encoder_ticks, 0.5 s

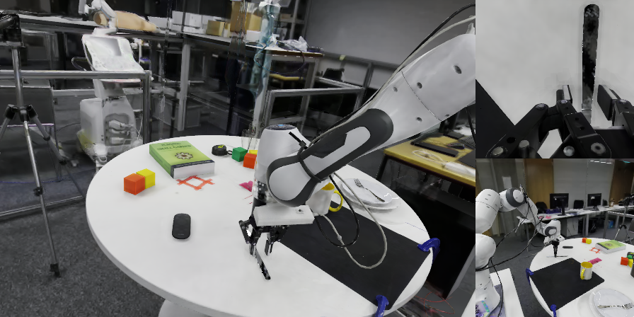R joints 46 46 -21 -100 26 140 39, 578 291 15, -3 0 -100, 48 88 -2, 35. Camera 161 846 547, 65 -66 -38, -66 -74 13
2574,2573,1808,912,2339,3637,2492,35

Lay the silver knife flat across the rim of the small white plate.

2574,2583,1811,916,2340,3665,2481,34
